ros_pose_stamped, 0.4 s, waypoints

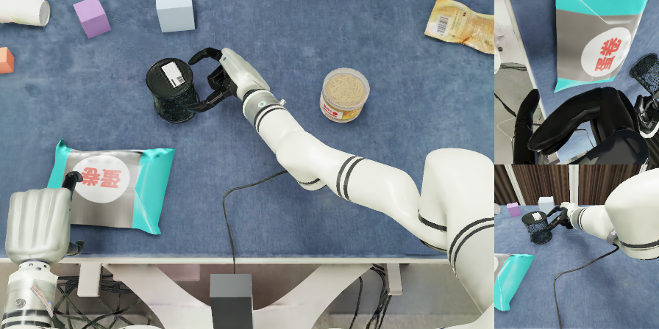R 492 93 72, -3 98 -19, 100 3 0, 88, tips -34 79 130, -46 155 135, -44 80 83, -55 83 62, -71 78 51. L 241 256 104, 37 -44 -82, 92 2 40, 89, tips 32 76 131, 48 151 138, 49 78 90, 57 81 65, 73 78 54. Camera -3 -2 850, 40 0 -92, 0 -100 0
right_pose: {position: {x: 0.4918, y: 0.0934, z: 0.0722}, orientation: {x: -0.537, y: -0.553, z: -0.445, w: 0.456}}
right_gripper: {position: 0.0883}
right_thumb: {thumb_x: -0.0339, thumb_y: 0.0787, thumb_z: 0.1295}
right_index: {index_x: -0.0455, index_y: 0.1548, index_z: 0.1352}
right_middle: {middle_x: -0.0443, middle_y: 0.0803, middle_z: 0.0835}
right_ring: {ring_x: -0.0549, ring_y: 0.0828, ring_z: 0.0623}
right_little: {little_x: -0.0707, little_y: 0.0783, little_z: 0.0514}
left_pose: {position: {x: 0.2410, y: 0.2561, z: 0.1045}, orientation: {x: 0.699, y: 0.649, z: -0.015, w: 0.300}}
left_gripper: {position: 0.0895}
left_thumb: {thumb_x: 0.0319, thumb_y: 0.0755, thumb_z: 0.1311}
left_index: {index_x: 0.0484, index_y: 0.1515, index_z: 0.1380}
left_middle: {middle_x: 0.0489, middle_y: 0.0781, middle_z: 0.0901}
left_ring: {ring_x: 0.0572, ring_y: 0.0806, ring_z: 0.0654}
left_little: {little_x: 0.0728, little_y: 0.0784, little_z: 0.0535}

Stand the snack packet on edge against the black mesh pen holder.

right_pose: {position: {x: 0.4934, y: 0.0606, z: 0.0784}, orientation: {x: -0.538, y: -0.552, z: -0.446, w: 0.455}}
right_gripper: {position: 0.0960}
right_thumb: {thumb_x: -0.0337, thumb_y: 0.0795, thumb_z: 0.1291}
left_pose: {position: {x: 0.2411, y: 0.2562, z: 0.1047}, orientation: {x: 0.699, y: 0.649, z: -0.015, w: 0.300}}
left_gripper: {position: 0.0960}
left_thumb: {thumb_x: 0.0318, thumb_y: 0.0758, thumb_z: 0.1309}
left_index: {index_x: 0.0485, index_y: 0.1510, index_z: 0.1381}
